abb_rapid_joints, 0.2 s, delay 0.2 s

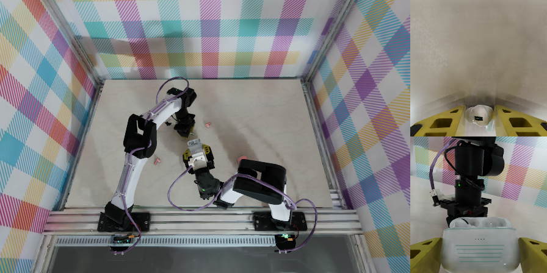R joints 72 112 33 78 59 -9, 255 20 136, 97 23 1, 23 -96 17, 59. L joints -27 142 123 -73 11 -94, 404 66 14, -13 -14 -98, 92 -38 -6, 23. Camera -150 -24 942, 50 1 -87, 0 -100 -1
T_ROB_R: MoveAbsJ [72.3,111.7,33.5,78.3,58.8,-9.0], vmax, fine, tool0;
T_ROB_R: g_MoveTo 59.5;
T_ROB_L: MoveAbsJ [-27.3,141.8,122.8,-73.3,10.6,-94.2], vmax, fine, tool0;
T_ROB_L: g_MoveTo 22.6;

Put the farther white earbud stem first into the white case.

T_ROB_R: g_MoveTo 18.8;
T_ROB_L: MoveAbsJ [-27.3,141.6,123.6,-74.4,10.5,-94.1], vmax, fine, tool0;
T_ROB_L: g_MoveTo 19.3;
